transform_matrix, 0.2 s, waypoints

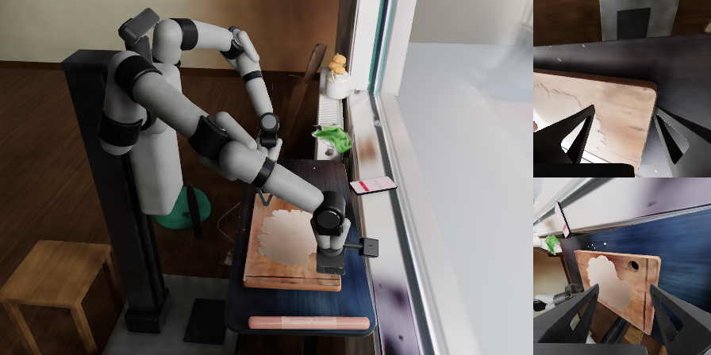R 501 -213 121, 12 57 -81, -2 -82 -58, 79. L 296 121 29, 1 -31 -95, -4 95 -31, 89. Camera 418 -1044 914, -9 82 -56, 99 10 0
right matrix: 0.993 -0.020 0.116 0.501 -0.084 -0.815 0.573 -0.213 0.083 -0.579 -0.811 0.121; gripper: 0.079
left matrix: -0.999 -0.040 0.006 0.296 -0.040 0.949 -0.313 0.121 0.007 -0.313 -0.950 0.029; gripper: 0.089

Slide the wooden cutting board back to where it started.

right matrix: 0.993 -0.021 0.117 0.501 -0.084 -0.814 0.574 -0.214 0.083 -0.580 -0.810 0.121; gripper: 0.080
left matrix: -1.000 -0.029 0.011 0.308 -0.031 0.932 -0.360 0.083 0.000 -0.360 -0.933 0.038
